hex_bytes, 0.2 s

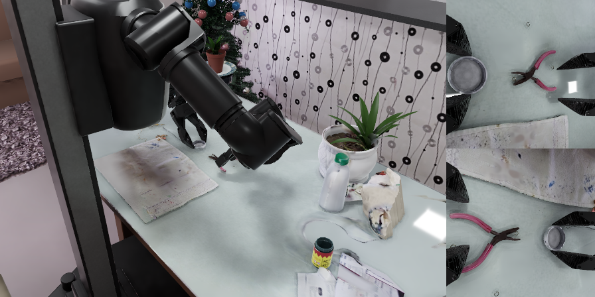R 8 773 1137, -40 81 42, 73 0 69, 55. L -92 791 1286, 44 71 -55, -78 0 -63, 48. Camera 803, 0 53 85, 100 0 0

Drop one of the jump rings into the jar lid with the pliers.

81185D81A8207F47BD328800800800800800800918
